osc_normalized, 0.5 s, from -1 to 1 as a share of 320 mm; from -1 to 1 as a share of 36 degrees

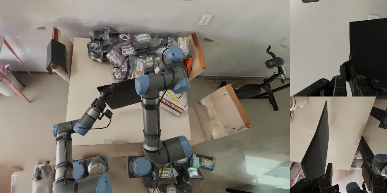R 412 -199 620, -6 24 -97, -97 -22 1, 48. L 449 -20 554, 79 -58 17, 5 -21 -98, 9. Camera 1 -10 1494, 37 -19 -91, -7 -98 17

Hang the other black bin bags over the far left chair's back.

[-0.007, -0.014, 0.005, 0.000, 0.000, 0.000, -0.09, 0.000, 0.000, 0.000, 0.000, 0.000, 0.000, 1.00]
